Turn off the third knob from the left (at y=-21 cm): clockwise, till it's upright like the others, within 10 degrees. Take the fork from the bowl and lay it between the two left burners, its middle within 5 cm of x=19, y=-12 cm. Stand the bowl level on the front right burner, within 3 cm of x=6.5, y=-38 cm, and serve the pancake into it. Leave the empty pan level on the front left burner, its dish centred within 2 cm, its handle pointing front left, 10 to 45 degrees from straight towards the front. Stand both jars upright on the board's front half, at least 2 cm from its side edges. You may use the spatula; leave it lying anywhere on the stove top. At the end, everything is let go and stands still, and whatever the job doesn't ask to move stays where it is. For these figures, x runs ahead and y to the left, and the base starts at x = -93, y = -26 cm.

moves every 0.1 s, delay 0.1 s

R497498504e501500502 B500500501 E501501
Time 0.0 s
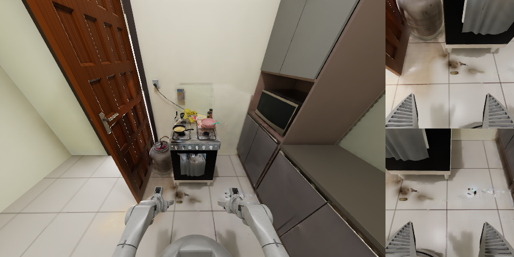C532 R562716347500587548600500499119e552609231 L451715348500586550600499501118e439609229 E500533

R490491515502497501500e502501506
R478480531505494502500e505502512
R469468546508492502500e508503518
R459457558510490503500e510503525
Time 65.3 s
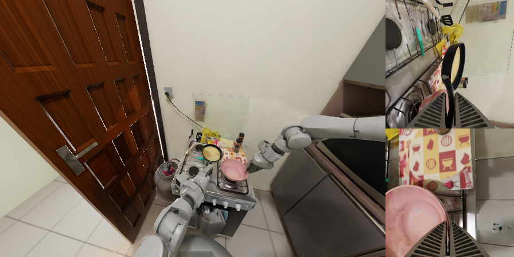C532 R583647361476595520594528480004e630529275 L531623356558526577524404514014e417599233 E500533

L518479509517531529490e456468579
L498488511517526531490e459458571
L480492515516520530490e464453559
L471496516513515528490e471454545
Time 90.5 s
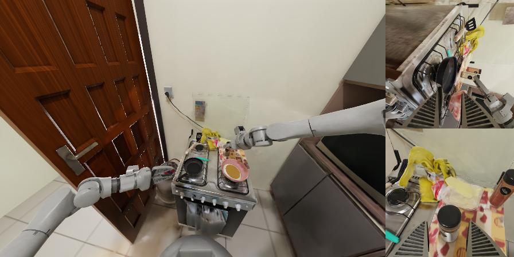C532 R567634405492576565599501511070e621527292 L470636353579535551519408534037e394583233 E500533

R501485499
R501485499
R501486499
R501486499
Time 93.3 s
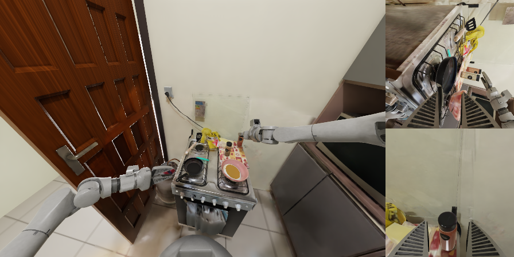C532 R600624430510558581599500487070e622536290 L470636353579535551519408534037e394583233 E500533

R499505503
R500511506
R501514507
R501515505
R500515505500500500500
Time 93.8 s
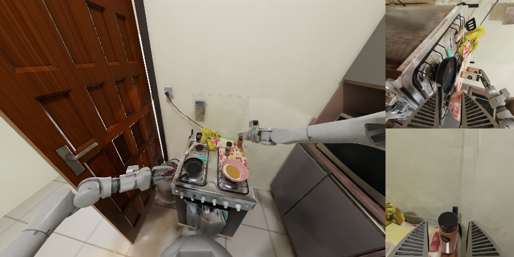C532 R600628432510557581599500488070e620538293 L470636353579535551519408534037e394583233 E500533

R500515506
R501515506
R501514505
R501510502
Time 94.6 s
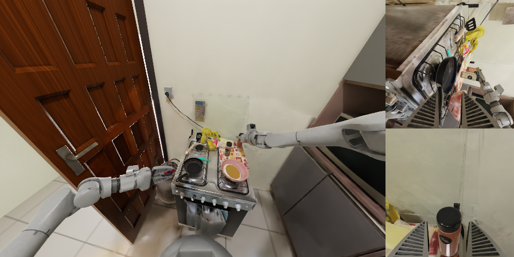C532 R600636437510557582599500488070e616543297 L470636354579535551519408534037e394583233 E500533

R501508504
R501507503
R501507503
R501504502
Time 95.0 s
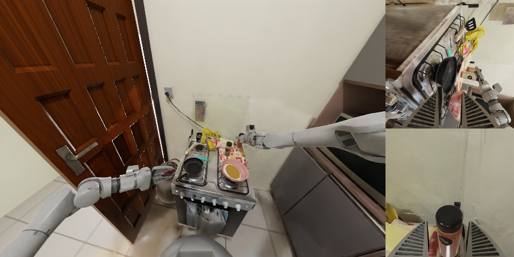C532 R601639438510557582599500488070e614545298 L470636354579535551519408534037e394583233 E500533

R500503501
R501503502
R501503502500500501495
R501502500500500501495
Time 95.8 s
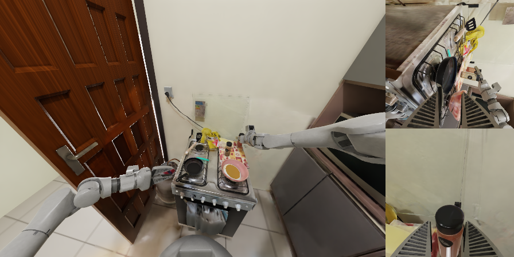C532 R601640439509557582599500489058e614546298 L470636354579535551519408534038e394583233 E500533

R501501499499500500492
R501501500499500500492
R501501500500500500492
R501500500500500500492
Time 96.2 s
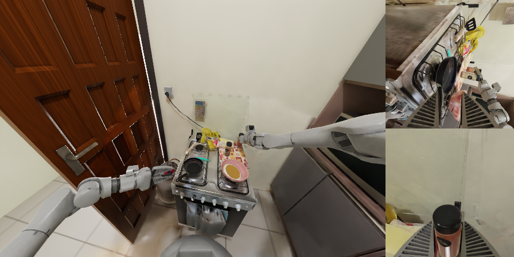C532 R601640439509557582599500488047e614546298 L470636354579535551519408534038e394583233 E500533

R500500500500500500495
R500501500500500500495
R500495500500500500506
R500488500
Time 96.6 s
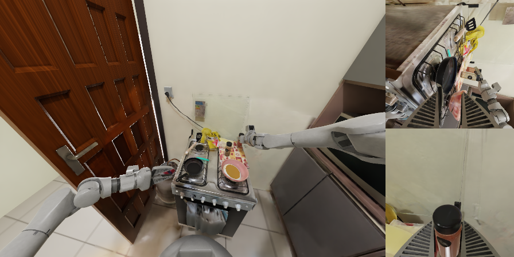C532 R600640439509557582599500489046e614546298 L470636354579535551519408534038e394583233 E500533

R501484500
R502490500
R501496501
hold
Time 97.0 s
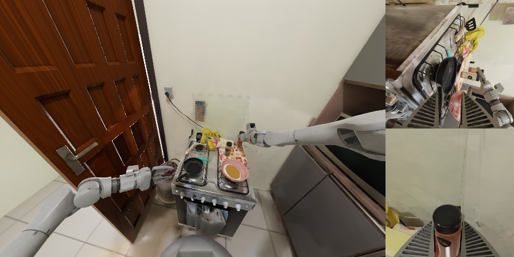C532 R601635439509557582599501488046e615543297 L470636354579535551519408534038e394583233 E500533

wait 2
R500500496e502498499
R496501487500499498500e506495495
R491500475500499497500e511492490
R486498464e515489485
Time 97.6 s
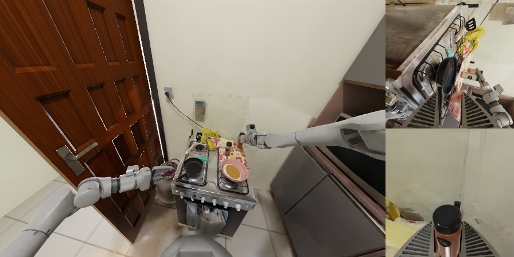C532 R599637432510558581599497489046e618541295 L470636354579535551519408534038e394583233 E500533

R482496456e516487481
R478492453e516488480
R476489456502501503500e514490481
R479489464502502504500e510492484
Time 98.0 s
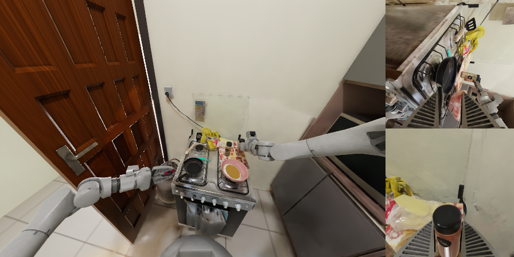C532 R592638415511558581599497490046e623537289 L470636354579535551519408534038e394583233 E500533

R486491478501502503500e506495490
R494494493e503498496
R499496500
R501497501
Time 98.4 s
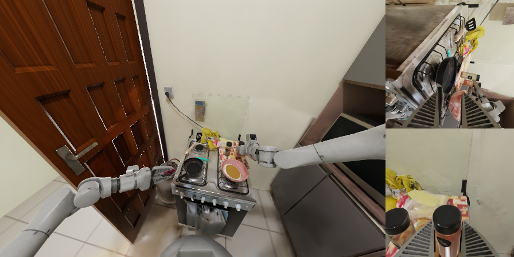C532 R588636406510558581599500488046e625536285 L470636353579535551519408534038e394583233 E500533

R500498501
hold
hold
hold
R500506502
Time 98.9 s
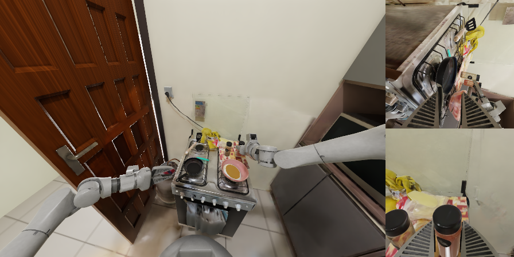C532 R588635407510558581599500488046e625536285 L470636353579535551519408534038e394583233 E500533

R500512503501500501500
R500510502
R500508500
R499505501
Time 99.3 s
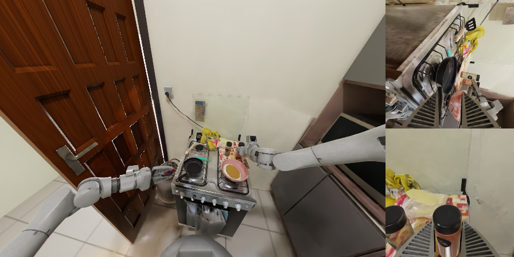C532 R588638407510557581599500487046e624538286 L470636354579535551519408534038e394583233 E500533

R498503502500499500526
R498501502500499500526
R499500501500500500515
hold
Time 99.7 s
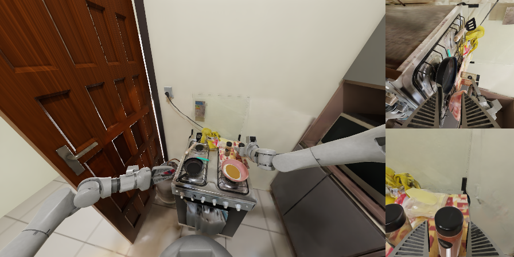C532 R588639407510557582599500488070e624538286 L470636354579535551519408534038e394583233 E500533

hold
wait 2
R500497495
R499494490
R499492488
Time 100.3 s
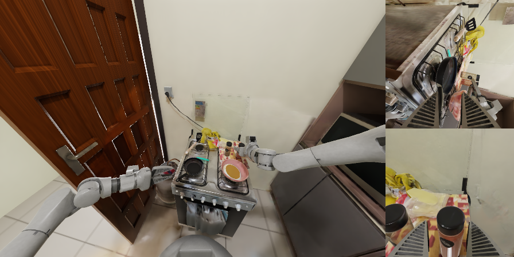C532 R588638406510557582599501488070e625538286 L470636354579535551519408534038e394583233 E500533

R500491488
R500491488
R500491488
R500491488
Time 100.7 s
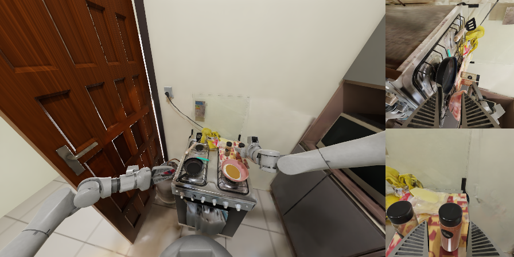C532 R587635401510557582599501488070e627536282 L470636354579535551519408534038e394583233 E500533

R500492491
R500489496
R501487499
R501491500
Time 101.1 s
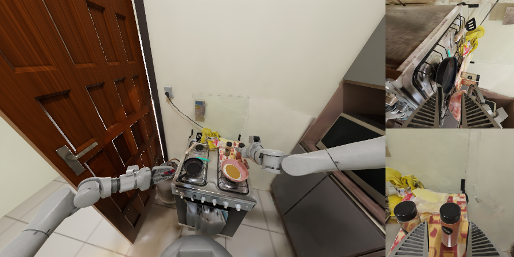C532 R587631398510557582599501488070e628534279 L470636353579535551519408534038e394583233 E500533

R501496500
hold
R501501498
R501502498
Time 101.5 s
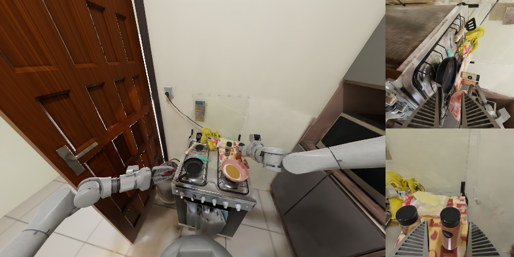C532 R587630398510557582599501488070e629534278 L470636353579535551519408534038e394583233 E500533

hold
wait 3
R501495500e501498497
R503482502e503491493
R505465503e505485489
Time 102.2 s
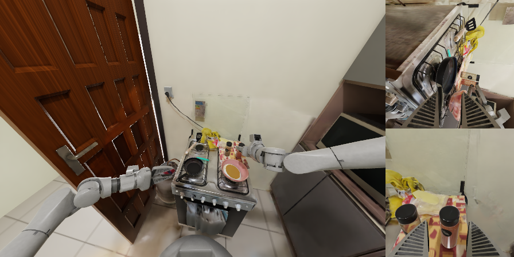C532 R587629398510557581599500488070e629533277 L470636353579535551519408534038e394583233 E500533

R502453504501501500500e505482485
R498448504e505484485
R496456501e504487485
R496469501e503492490
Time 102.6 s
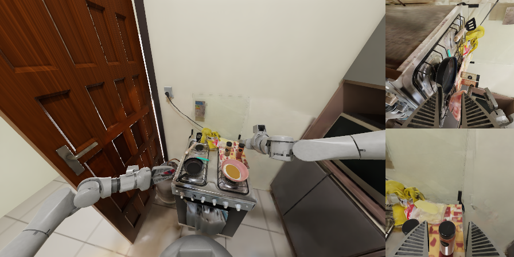C532 R588613397511557581599499487070e631527271 L470636353579535551519408534038e394583233 E500533

R498486501e501496495
R500497500
hold
hold
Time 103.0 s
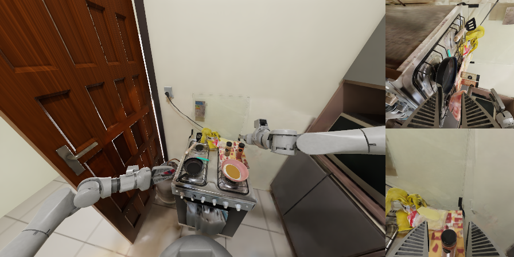C532 R587607398511556582599500488070e632525270 L470636353579535551519408534038e394583233 E500533

R500502499
R500502499
hold
hold
hold
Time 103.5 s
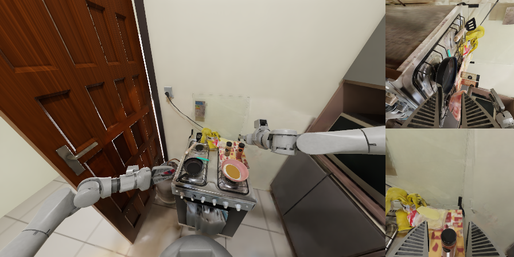C532 R587607398511557582599500487070e632525270 L470636353579535551519408534038e394583233 E500533

hold
hold
hold
hold
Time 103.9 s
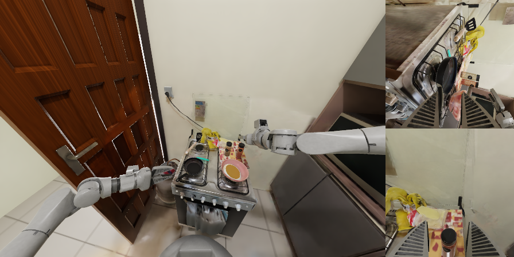C532 R587608398511557582599500487070e632525270 L470636353579535551519408534038e394583233 E500533

hold
hold
hold
hold
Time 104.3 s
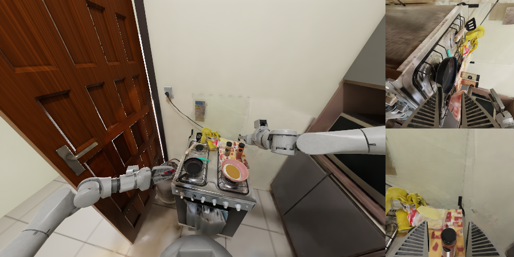C532 R587608398511557582599500487070e632525270 L470636353579535551519408534038e394583233 E500533

hold
hold
hold
hold
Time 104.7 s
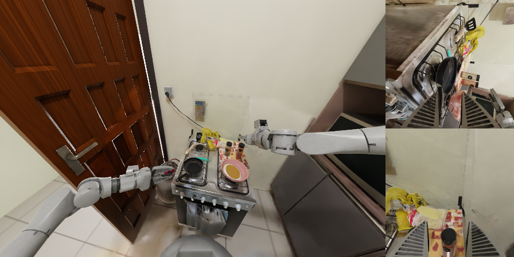C532 R587608398511557582599500487070e632525270 L470636353579535551519408534038e394583233 E500533

done
